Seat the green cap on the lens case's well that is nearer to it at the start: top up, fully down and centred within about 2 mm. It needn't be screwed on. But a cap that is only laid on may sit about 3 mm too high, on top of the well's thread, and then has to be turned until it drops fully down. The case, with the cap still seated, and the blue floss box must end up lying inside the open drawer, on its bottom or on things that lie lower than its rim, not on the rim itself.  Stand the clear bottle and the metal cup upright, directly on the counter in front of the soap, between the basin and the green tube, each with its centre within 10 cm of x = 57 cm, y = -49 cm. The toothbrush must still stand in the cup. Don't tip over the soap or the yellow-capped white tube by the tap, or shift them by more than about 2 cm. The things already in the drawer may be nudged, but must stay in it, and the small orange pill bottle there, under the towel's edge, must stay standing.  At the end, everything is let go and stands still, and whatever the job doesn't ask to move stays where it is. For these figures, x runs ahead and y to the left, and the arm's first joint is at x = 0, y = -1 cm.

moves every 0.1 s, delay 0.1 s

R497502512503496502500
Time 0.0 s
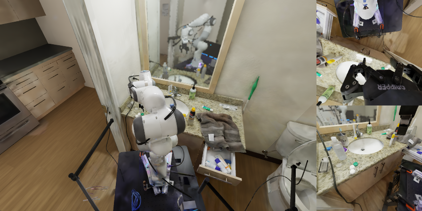C542 R479703451505599489400505499088e498612342

R494503524505492503500
R489506544510484506500
R485509559512478508500
R481511572514474510500
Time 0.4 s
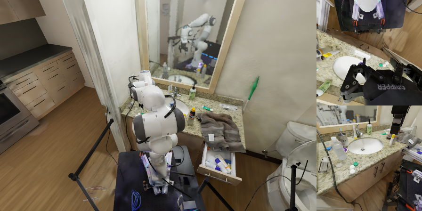C542 R477704458503600498401503490088e498611345

R479512580515472511500
R477511585516471512500
R476511588516470512500
R477510589516469511500
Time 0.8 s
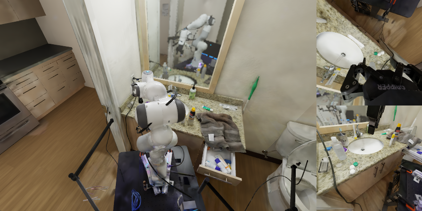C542 R472707480490598516407497463088e500608357

R477511591517469511500
R478510589517471510500
R480510586516473509500
R484508573514478506500
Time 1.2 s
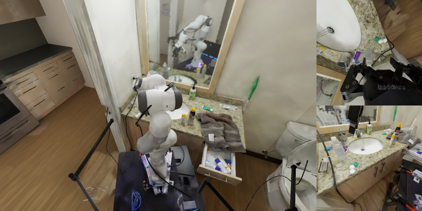C542 R466710501474593526421495439088e499606374

R487506562512482504500
R491502543508488502500
R494499528505493501500
R497496517503496501500
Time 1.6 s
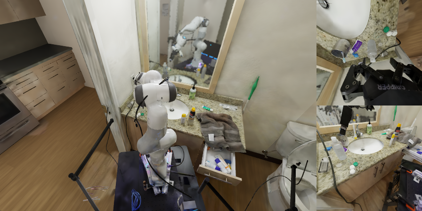C542 R462713518463588530435499424088e494608391

R497495510502498501500
R498494507
R498495506
R499496505
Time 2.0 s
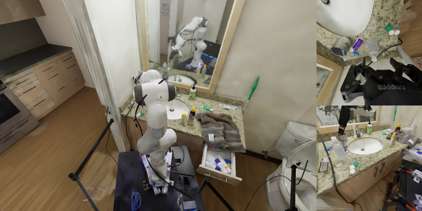C542 R462713520462587531436500423088e493609393

R499499504
R500500502
hold
hold
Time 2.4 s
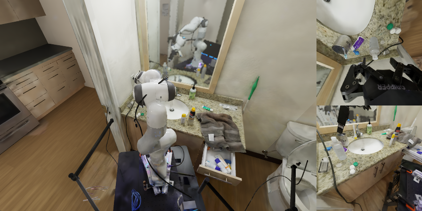C542 R462712522462587532437501423088e493609393

hold
hold
hold
hold
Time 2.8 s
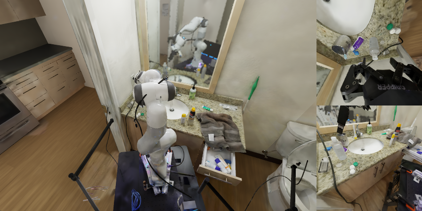C542 R461712522462587531437500422088e492609393

R496510503
R492520506
R486533511
R483542517
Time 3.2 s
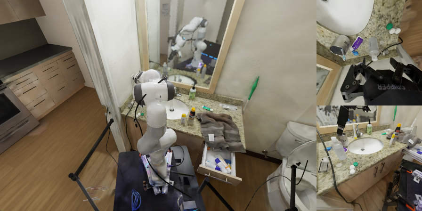C542 R460714521460587530437499422088e491610395

R481547521
R480549524502501498500
R483544523502501498500
R486538521503501498500
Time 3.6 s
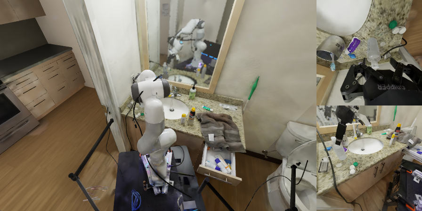C542 R454727525459587529438497422088e486614404

R493524517503502498500
R498512513503502498500
R501503509503502498500
R502498507503502499500
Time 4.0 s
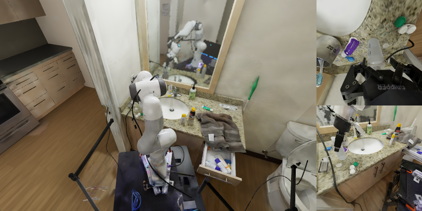C542 R451735528460587529438497421088e483617411

R502498505503502499500
R503499504502502499500
R502500502
R502501500
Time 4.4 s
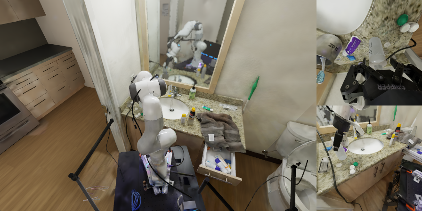C542 R451734530460587531437499422088e482618411

R502501499
R502502498
R501502498
R501502497
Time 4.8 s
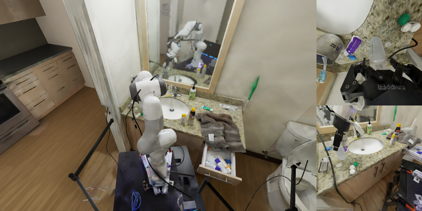C542 R451734530461586531437500422088e483618412

R501501497
R500500498
hold
hold
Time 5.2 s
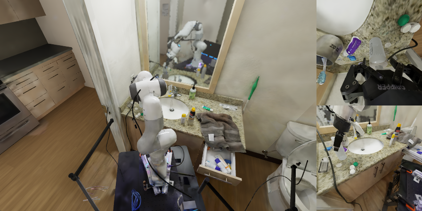C542 R451735530461587531437500422088e483618412

hold
R500499499500500499460
R500499499500500499460
R500499499500500499460
R500499498500500500460
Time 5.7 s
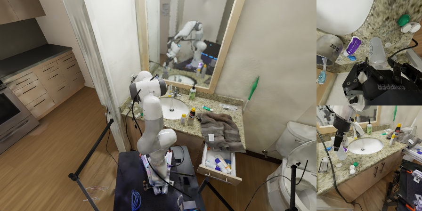C542 R451735530461587531437500422074e483618412

R500499498500500500460
R500500498500500500460
R500500498500500500460
R500500498500500500460
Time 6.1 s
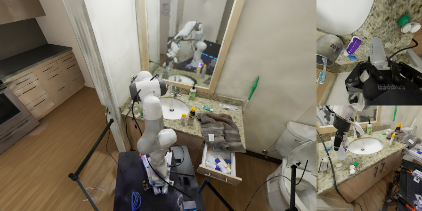C542 R452735530461587531437500422058e483618412

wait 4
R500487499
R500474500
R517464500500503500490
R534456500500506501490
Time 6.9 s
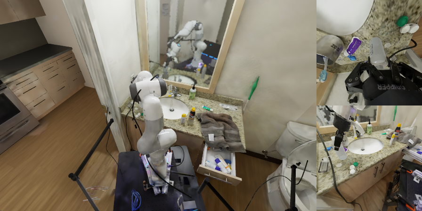C542 R452733529463587531436501423058e484617410

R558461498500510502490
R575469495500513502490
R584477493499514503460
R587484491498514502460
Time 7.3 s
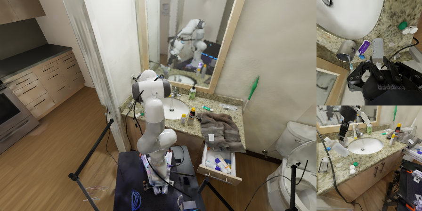C542 R469723530467587538428503431040e489613404

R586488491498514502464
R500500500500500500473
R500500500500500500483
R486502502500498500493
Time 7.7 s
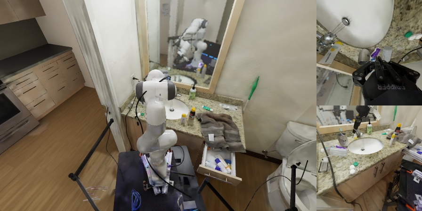C542 R489721528472586542420503440003e494611400

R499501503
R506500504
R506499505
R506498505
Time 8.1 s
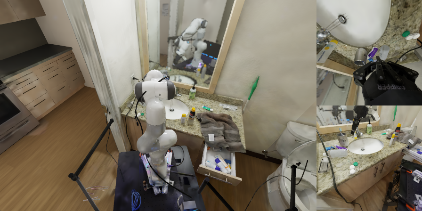C542 R486721528471587541421503439000e493611400

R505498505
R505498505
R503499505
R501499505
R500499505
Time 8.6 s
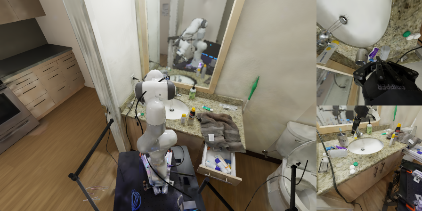C542 R487721528472587541420503439000e493611400

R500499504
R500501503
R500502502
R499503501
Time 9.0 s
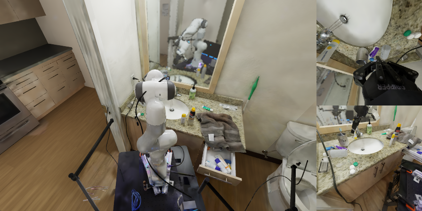C542 R487720529472586542420503440000e493611400

R499503501
R499502501
hold
hold
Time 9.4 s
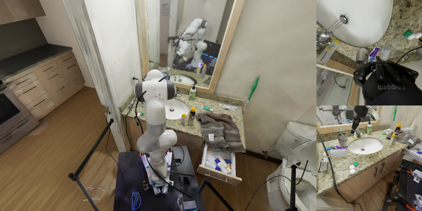C542 R487721529472587542420503440000e493611400

hold
hold
hold
R491504501499498500540
R483508503497497499540
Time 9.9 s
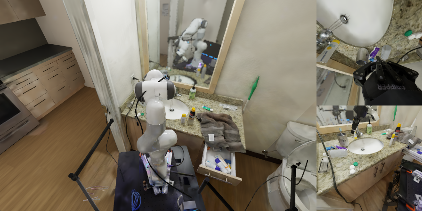C542 R487721529472587541421503439002e493612401

R469516507496496497540
R458523511494495496540
R447530514492495495540
R442535518492494494540
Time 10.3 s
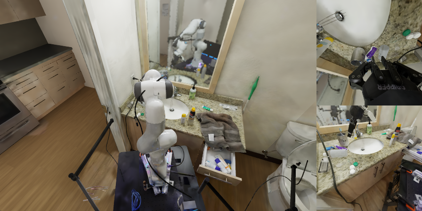C542 R479725530472589537424502435037e490613404

R445534519492495494538
R450532519493495495529
R461525516494497496519
R470519514495498496510
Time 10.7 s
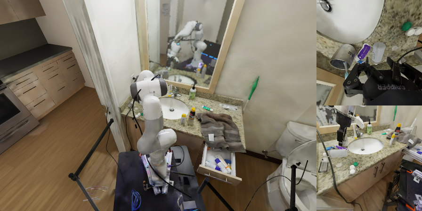C542 R462735534474592528428501430075e483619413

R483511510497499497500
R491504507
R496500504
R498498501
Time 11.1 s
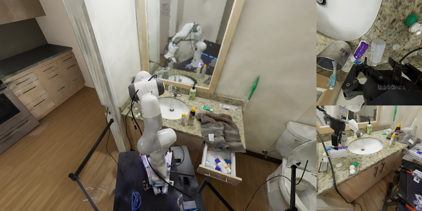C542 R456739537476594525430501429080e480622418

R499498500
hold
hold
hold
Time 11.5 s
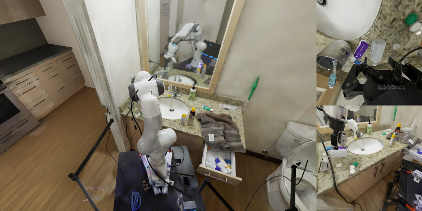C542 R456738538476594525430501429080e480623418

hold
hold
hold
R496508500499501501500
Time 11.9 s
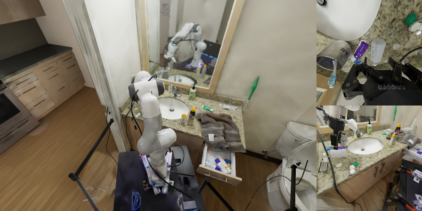C542 R456738537477594524429501429080e480623418

R493516501
R491524503499502501500
R489529506500503501500
R490530510501503501500
R491530514502503501500
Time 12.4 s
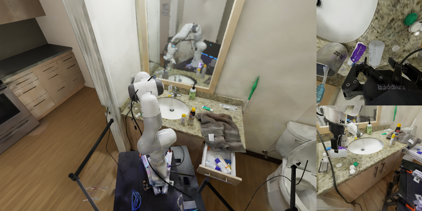C542 R454743536477595522429499430080e479624420

R492527515503503501500
R493525516503502501500
R495517513503502501500
R497510512504502501500
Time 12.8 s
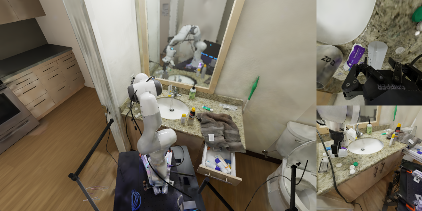C542 R452751537477595521428498430080e477629425

R498504510504502501500
R499501508504502501500
R499500507504502501500
R499500507503502501500
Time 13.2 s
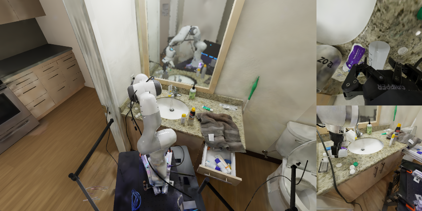C542 R451754539478595522428499431080e476630426

R499501504
R500502503
R500501502
hold
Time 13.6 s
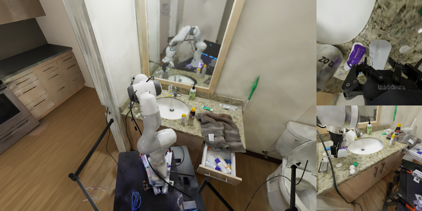C542 R451754540477594524426499432080e476631427

hold
hold
hold
hold
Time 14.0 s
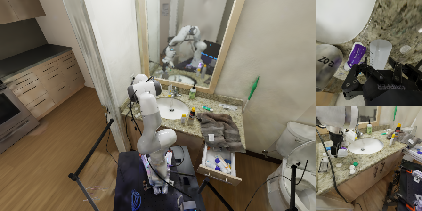C542 R451754541477594524427500432080e476631427

hold
hold
R500500499500499500460
R500500499500500500460
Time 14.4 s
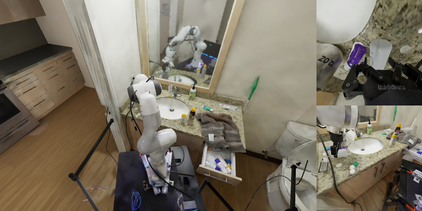C542 R451754541477594524427500432079e476631427

R500500499500500500460
R500500499500500500460
R500500499500500500460
R500501499500500500460
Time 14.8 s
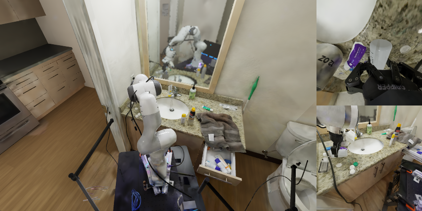C542 R451754541477594524427500432058e476631427

R500500499500500500460
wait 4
R504493494
R508486489501499501490
R518484476501500501490
R527483464500501500490
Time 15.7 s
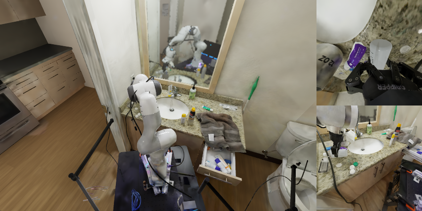C542 R451754541477594524427500431057e476631427

R536483447500502500490
R541483436500503501490
R544482428501504501490
R545482424501504501490
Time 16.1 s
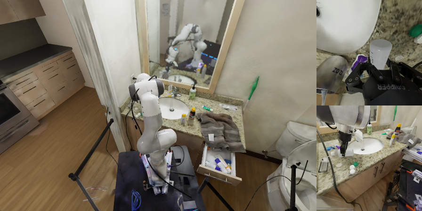C542 R462753529478594525426500433057e480624420

R541482427501503501490
R537483432501503501490
R528489446
R521496458
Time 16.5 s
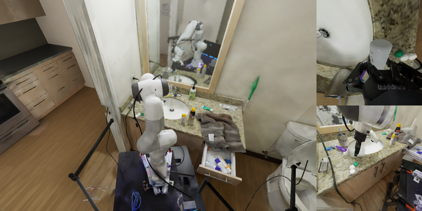C542 R475753511479595525423500436057e486616410

R512500474
R506503485
R502502490
R502501492
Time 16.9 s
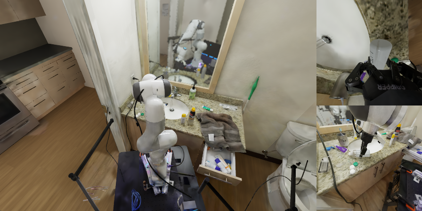C542 R478753504478594526422500437057e488614406

R502501492
R502501492
R502501492
R502501492
R502501492
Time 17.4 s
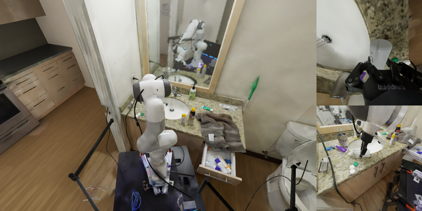C542 R478753504478594527423500437057e489614406

R502501492
R502501493
R501501495
R500501498
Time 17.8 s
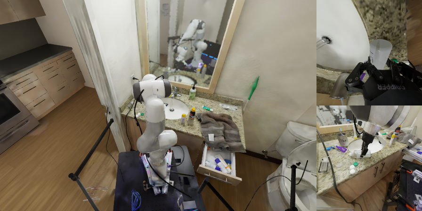C542 R479754503478594526423500437057e489614405

R500501499
R500500501
hold
hold
R500500501500500500521
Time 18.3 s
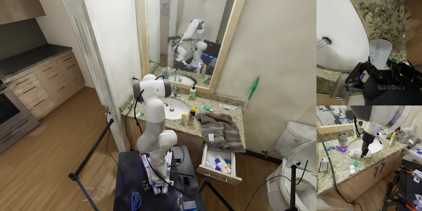C542 R479754502479594526423500437058e489614405

R499500501500500500521
R499500501500500500521
R499499503500500500514
R499497505
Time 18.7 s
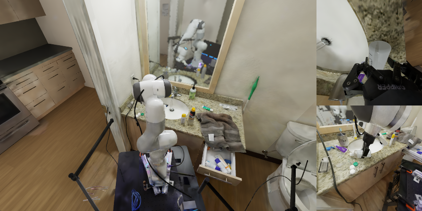C542 R479754501479594526423500437076e489614405

R499497506
R499497506
R499497506
R499497505
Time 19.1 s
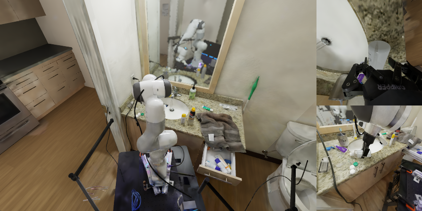C542 R479754501479594526423500437079e489614405

R500499503
hold
hold
R500501500495500496500
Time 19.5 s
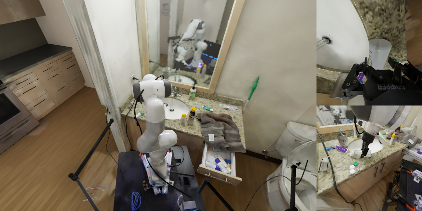C542 R479753502478594527423500437079e489614405

R499501501491500493500
R498500501484501488500
R496501501478502484500
R496501503474503480500
